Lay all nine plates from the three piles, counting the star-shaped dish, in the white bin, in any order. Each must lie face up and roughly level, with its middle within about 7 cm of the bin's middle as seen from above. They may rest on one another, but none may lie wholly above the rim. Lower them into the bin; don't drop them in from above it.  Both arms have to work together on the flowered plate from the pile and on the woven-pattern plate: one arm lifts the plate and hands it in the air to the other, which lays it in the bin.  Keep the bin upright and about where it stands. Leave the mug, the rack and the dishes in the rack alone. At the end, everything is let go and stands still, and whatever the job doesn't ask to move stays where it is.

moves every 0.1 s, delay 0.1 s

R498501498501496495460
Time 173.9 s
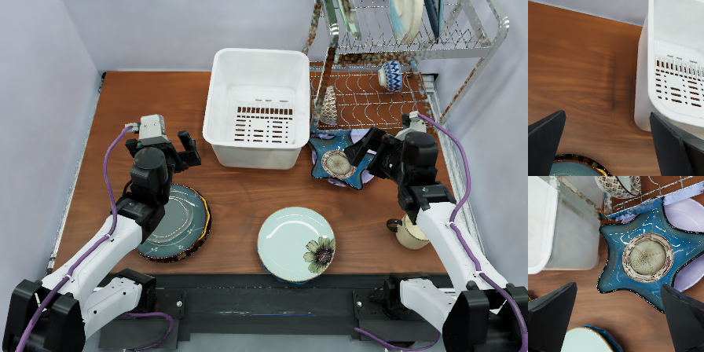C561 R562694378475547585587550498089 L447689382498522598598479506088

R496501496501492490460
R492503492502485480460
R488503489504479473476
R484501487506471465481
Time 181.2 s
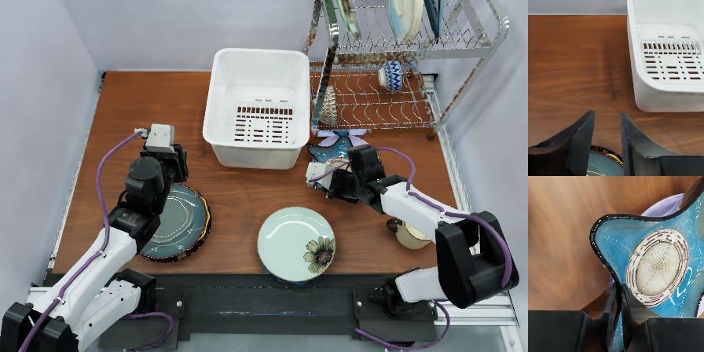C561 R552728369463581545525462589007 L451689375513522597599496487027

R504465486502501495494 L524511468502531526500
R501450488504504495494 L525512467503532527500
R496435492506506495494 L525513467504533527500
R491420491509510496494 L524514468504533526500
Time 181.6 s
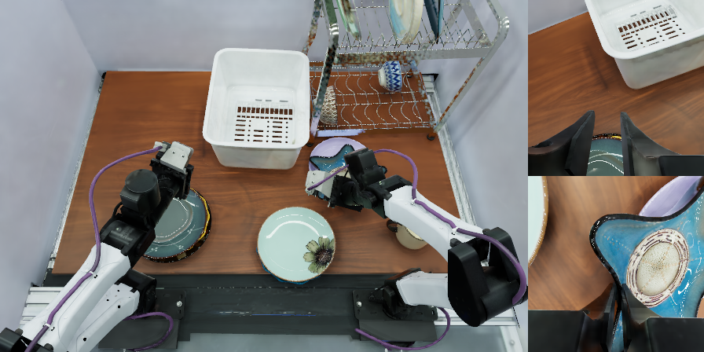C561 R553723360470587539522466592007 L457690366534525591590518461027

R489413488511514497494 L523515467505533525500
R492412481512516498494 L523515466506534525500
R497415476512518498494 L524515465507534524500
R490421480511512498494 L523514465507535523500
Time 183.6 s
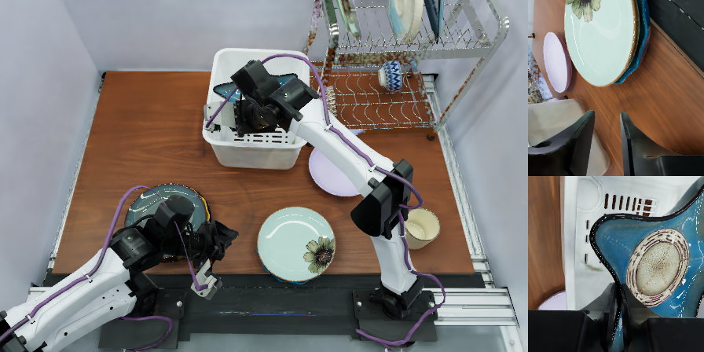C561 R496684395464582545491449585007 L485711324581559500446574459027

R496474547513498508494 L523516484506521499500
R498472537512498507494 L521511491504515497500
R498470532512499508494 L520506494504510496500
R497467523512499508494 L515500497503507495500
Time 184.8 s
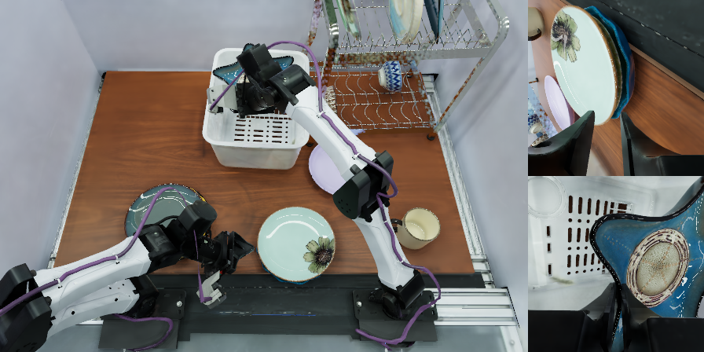C561 R495686410461578549489444582007 L493718320578561486437574477027

R498478506507500505494 L500500498
R500485501504500502494
R502489498
R503494496
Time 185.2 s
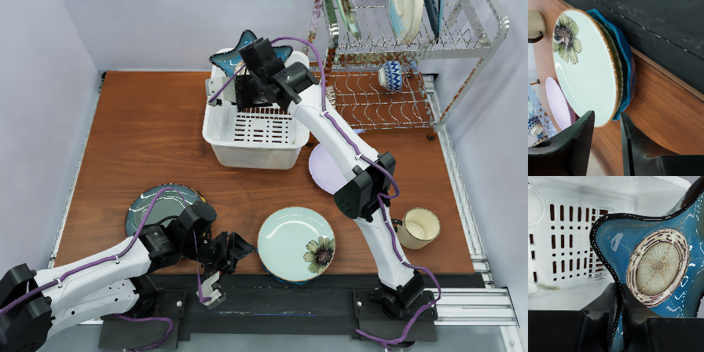C561 R493680413457573554493438578007 L493718320578561485438575477027

R502497497
R502501497
R501505498
R501507499
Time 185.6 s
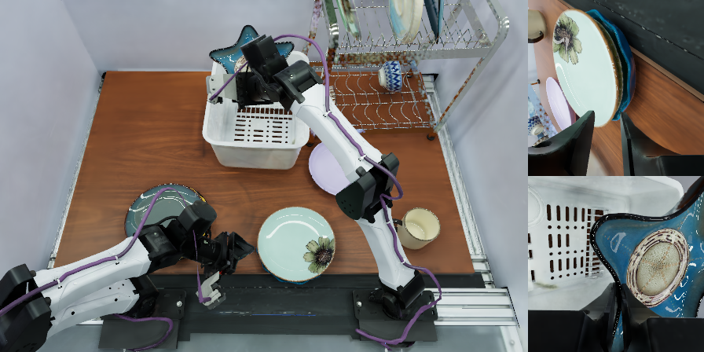C561 R494677413456571555493437577007 L493718320578560485438575477027

R501507499
R501507499
R500507499
R500507499
R500506499
R500506500
R500505500
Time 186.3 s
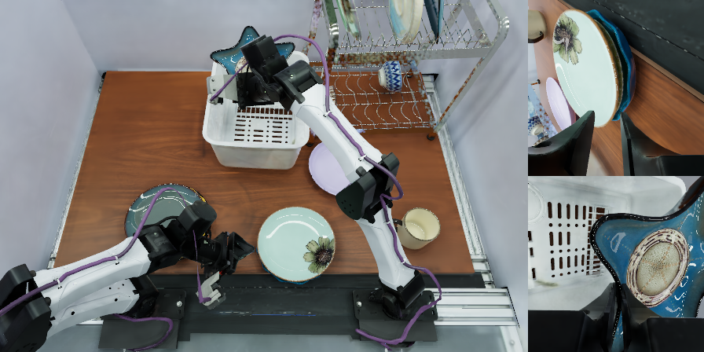C561 R494678412457572555493437577007 L493718320578560485438575477027

R499504501
R499504501
R499503501
R499503501
R499510503498501501494 L500501500
R499517505497502501494
R498531509494504502494 L502504500499501500500
R497540512492506504494 L504505501
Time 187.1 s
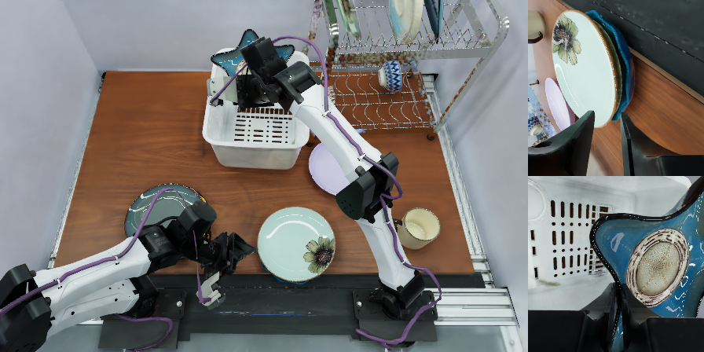C561 R495681412459574553492439579007 L493718319578561485438575477027

R496547516491507506494 L507508502499503500500
R495556519490508506494 L509509502499504500500
R494565517489508506494 L510510502499504499500
R493569514488508505494 L512507503500503498500
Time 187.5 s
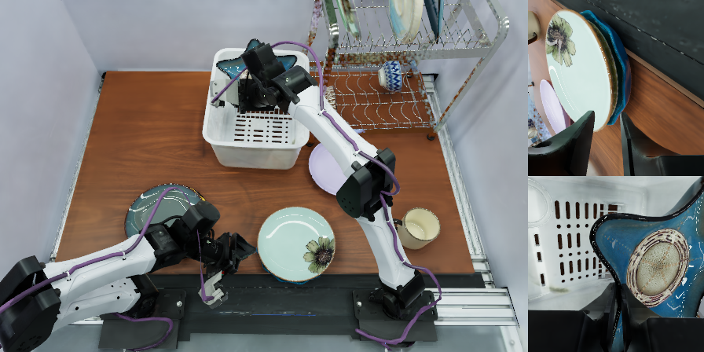C561 R496690415460576551498443582007 L494722320577562483436572475027

R493568508489506506494 L514503504502503497500
R492563506491506506494 L515502504502503497500
R493556505493504506494 L514504504501502497500
R493548505495504506494 L514504505501501497500
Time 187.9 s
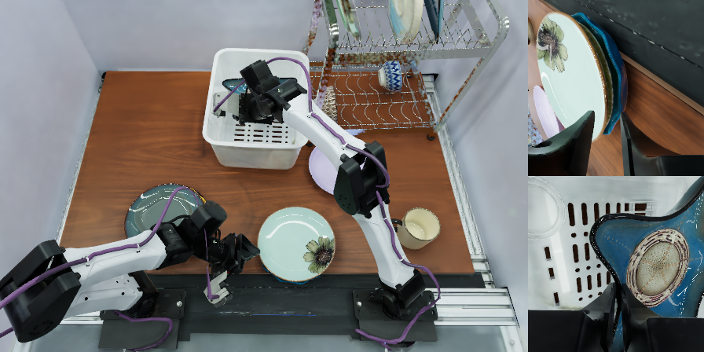C561 R496709416463581545503452588007 L497725320576562481435572476027

R492541507498503506494 L514503506502501497500
R493539507498502505494 L513504505
R495536505498502504494 L511503505
R495531504498501504494 L510502505
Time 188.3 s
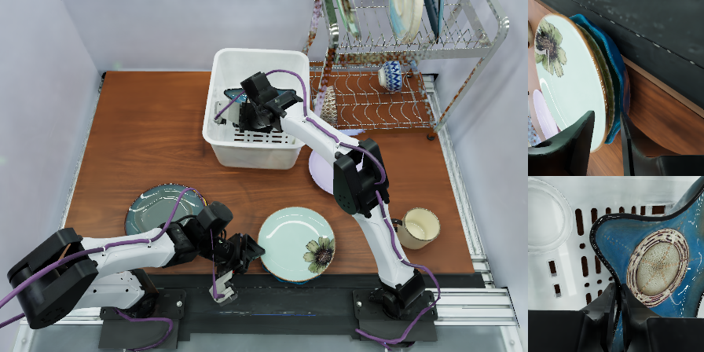C561 R495718416462581545506454588007 L500727321576562480435573477027

R496525503498501503494 L507500505
R497519502497501503494 L505499505
R497515502497501503494 L503499504
R498515502497501502494 L502499504
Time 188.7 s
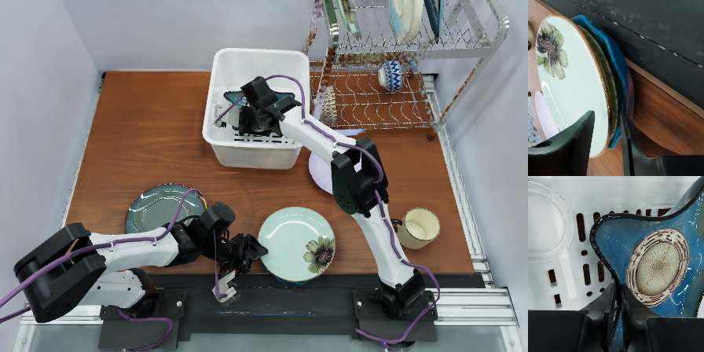C561 R494722417461580546507453588007 L501728321577561480436574477027

R499516501497501502494 L502500503
R499516500497501502494 L501500503
R500515500497501501494 L501500503
R500512499497501500494 L501500503
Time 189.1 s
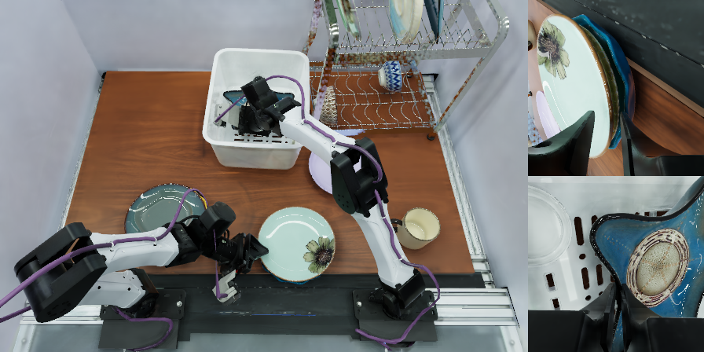C561 R494723418460579546508453588007 L502728321577560480436574477027

R500507498 L501500503
R499502498 L501499503
R499497499 L501498502
R499496499 L501498502
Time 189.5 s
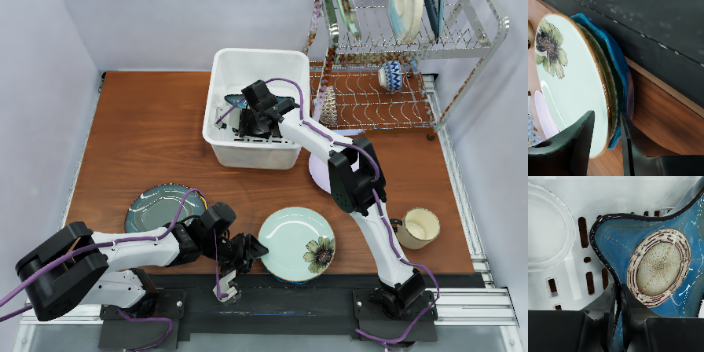C561 R494726418460580544509455589006 L502728322577561480436573477027

R499497499 L501498502
R500497499 L501498501
R500497499 L501498501
R500497499 L501498501
R500497499 L501498501
R500497499 L501498501
R500497499 L501498501
R500497500 L501498501
R500497500 L501498501
R500497500
R500497500
R500497500
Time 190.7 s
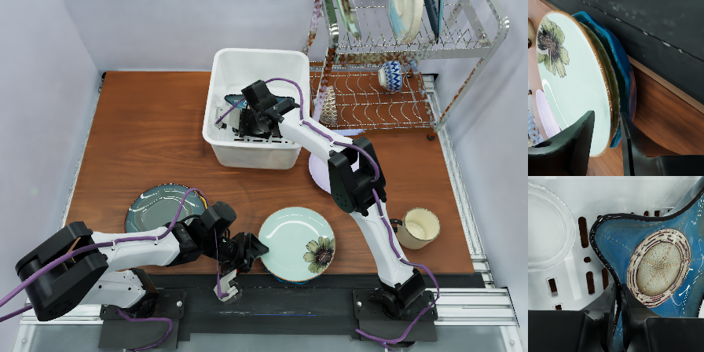C561 R494726417461581544509456589006 L502728322577561481436574478027

R500497500
R500497501
R500498501
R500498501501500501528 L500500499499500500473
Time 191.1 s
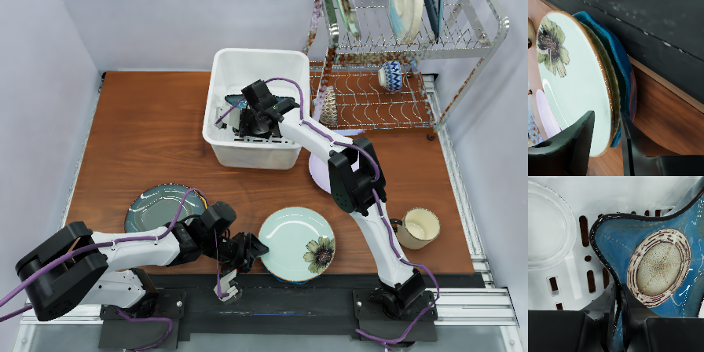C561 R494726417461581544509456589006 L502728322577561481436574478027

R499498501501500501529 L500500499499500500473
R499498500500500501525 L500500499500500500483
R501502497 L499501499499500500494
R504506493497499498500 L499501499499500500494
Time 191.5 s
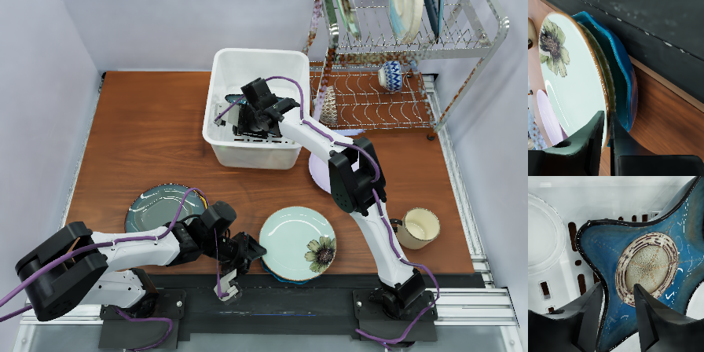C561 R493724419459578547510453588034 L502728322577561481436574478007

R504508493496499498500 L499501499499500500494
R504508493496499498500 L499501498
R504505492496499498500 L499501498
R503502492497499498500 L499501499
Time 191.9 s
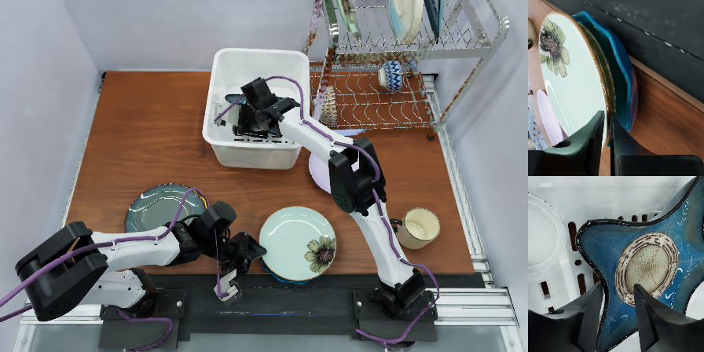C561 R493724419460579547510453588034 L502728322577561481436574478007

R502493490 L500501499
R501484489
R501473487 L503501499
R501466485 L506501501
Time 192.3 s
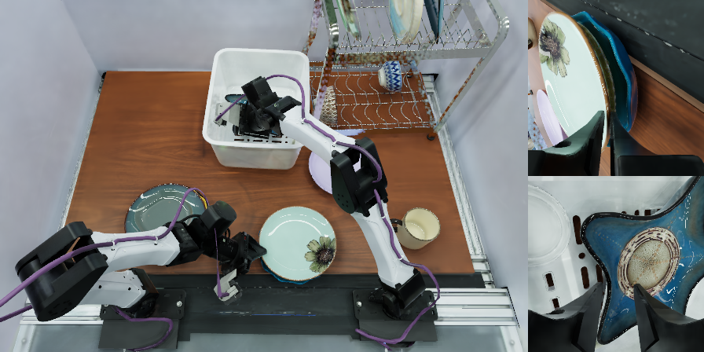C561 R495722418460580546509454588034 L502728322577561481436574478007

R504457484498497501500 L510501502
R506450483498494501500 L513501505
R514444480497487503500 L515501505
R522441480497482505500 L515501505
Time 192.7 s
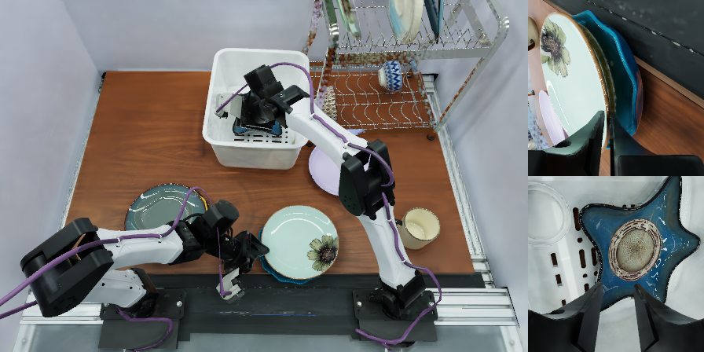C561 R496708415458579545508453588034 L504727323578560481437575478007

R532442470496477505500 L513498504500499500494
R542442466496475505500 L511495503501498498494
R545449453497474504500 L508487503502498495494
R542458439497473504500 L508480504504499491494
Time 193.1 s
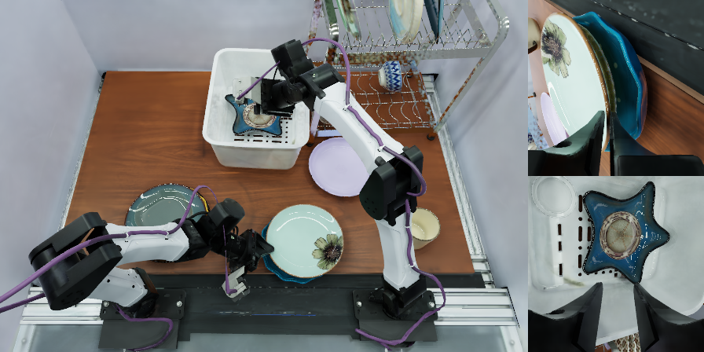C561 R506685409446575539496452587034 L507727324578559480437575478007

R538474426496473502500 L506466505506499489494
R536485421495474501500 L505454506507498487494
R532496419495475501500 L498444510506496489495
R532502419496477502500 L492440514505494491500
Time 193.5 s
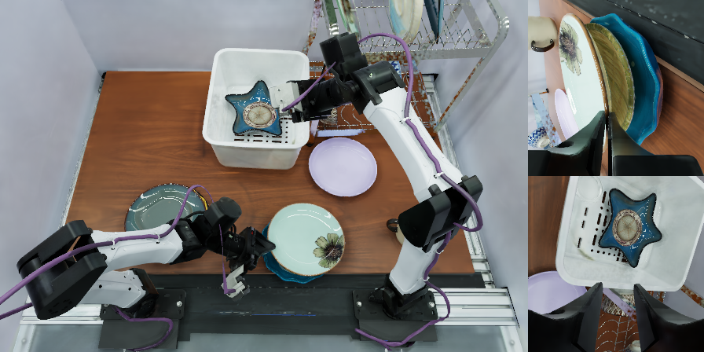C561 R520667389436571529479447582034 L507721323581555482442578478005

R528508417498477503500 L487430523507491490500
R524508415501477505500 L486420528509490489496
R518511416507477508500 L483418530510490489496
R513514417511477510500 L480422529510490490496
